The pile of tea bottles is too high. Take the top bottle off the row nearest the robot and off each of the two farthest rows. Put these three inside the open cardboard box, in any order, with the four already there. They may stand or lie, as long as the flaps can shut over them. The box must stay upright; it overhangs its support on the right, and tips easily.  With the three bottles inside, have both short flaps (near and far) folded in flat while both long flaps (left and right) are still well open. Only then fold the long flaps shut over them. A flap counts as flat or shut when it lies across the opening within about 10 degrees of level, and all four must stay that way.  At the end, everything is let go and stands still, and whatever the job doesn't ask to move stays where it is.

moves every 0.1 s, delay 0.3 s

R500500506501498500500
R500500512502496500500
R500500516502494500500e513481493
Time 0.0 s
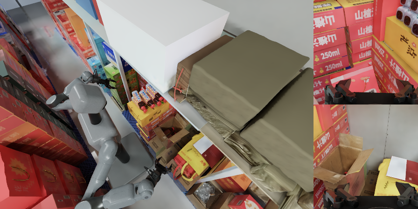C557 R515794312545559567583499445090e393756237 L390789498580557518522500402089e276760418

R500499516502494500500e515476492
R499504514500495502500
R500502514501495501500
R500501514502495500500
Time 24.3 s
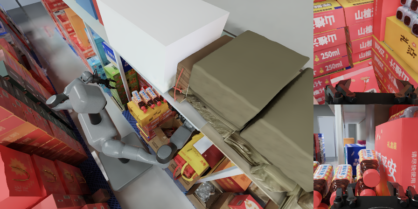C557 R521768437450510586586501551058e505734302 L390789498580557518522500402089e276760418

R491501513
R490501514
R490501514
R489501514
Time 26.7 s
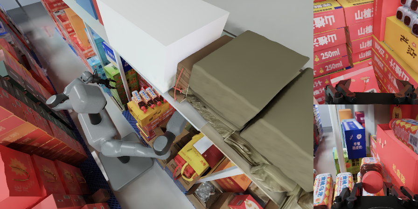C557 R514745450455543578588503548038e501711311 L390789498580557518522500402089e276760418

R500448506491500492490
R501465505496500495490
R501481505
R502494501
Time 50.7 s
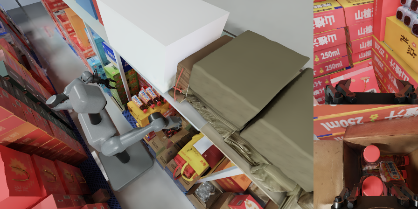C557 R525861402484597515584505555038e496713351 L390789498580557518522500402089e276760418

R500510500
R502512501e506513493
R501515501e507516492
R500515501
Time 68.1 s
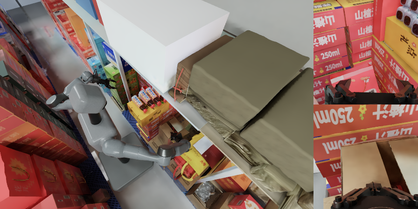C557 R530859396468569565590501544000e505737303 L390789498580557518522500402089e276760418

R508460476503512501500
R505475485502507501500
R503490495
hold
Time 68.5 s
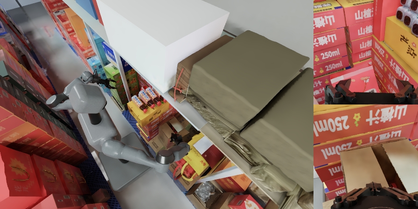C557 R532848388477567570595501531000e503732293 L390789498580557518522500402089e276760418

R499501499
hold
R500501499
hold
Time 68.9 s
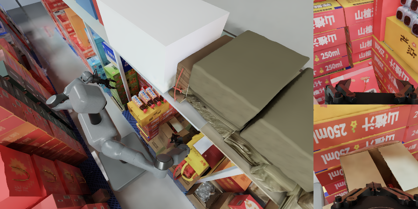C557 R533845387478566572596501529000e500730287 L390789498580557518522500402089e276760418

R504499495501501500500
R507496490502501500500
R510495488503502500500
R511495488503503500500
R510495488503502501500
R510495488503502501500
R512495488503503501500
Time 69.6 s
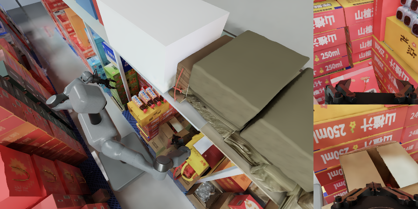C557 R536843383479564574596500527000e499731284 L390789498580557518522500402089e276760418

R509496490502502501500
R509497490502502500500
R509497490503502500500
R510498488503502501500
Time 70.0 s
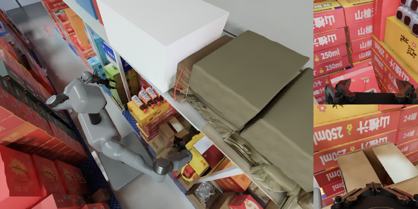C557 R539841379480561577597500525000e498732281 L390789498580557518522500402089e276760418

R511499487502502501500
R511499487502502500500
R510498487503502500500
R510498487503502501500
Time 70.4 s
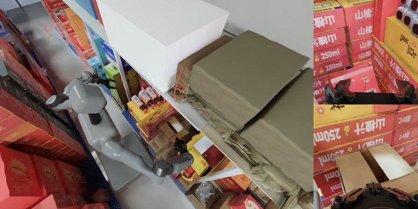C557 R542840375481558579597500523000e497733279 L390789498580557518522500402089e276760418

R510502488
R510506489
R508508489501501500500
R508509490
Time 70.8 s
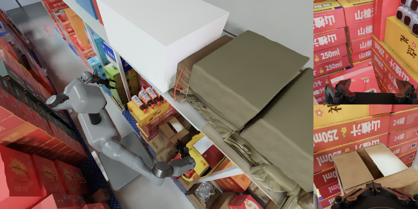C557 R546839370483555582598500521000e497736278 L390789498580557518522500402089e276760418

R507509489501501500500
R508508489e500514500
R506507492501501501500e499512498
R504510495
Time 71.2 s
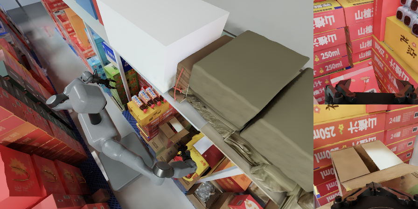C557 R549842366484553583598500519000e498739279 L390789498580557518522500402089e276760418

R502514496
R501516498
R501517499
R501517499
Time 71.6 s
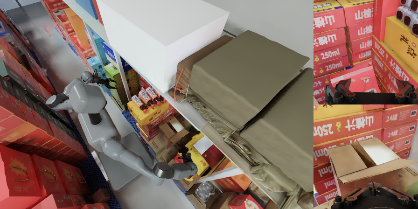C557 R551845363484552584598500518000e498743280 L390789498580557518522500402089e276760418

R500511499
R496508505e498508497
R494505510e497506495
R491505512
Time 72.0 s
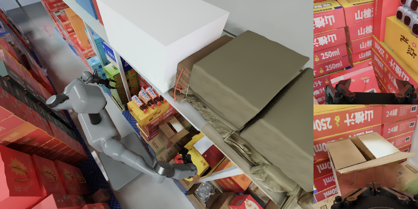C557 R551851362484553583598501518000e499746282 L390789498580557518522500402089e276760418

R491506511
R490507512
R492505508
R492500508
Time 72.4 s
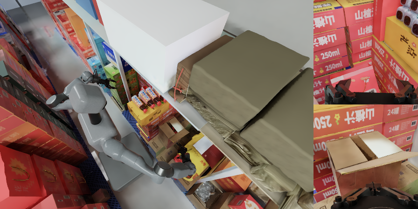C557 R549853366485553584598500518000e499748282 L390789498580557518522500402089e276760418

R492496510
R492492512e496498491
R492491512e495499490
R496493508
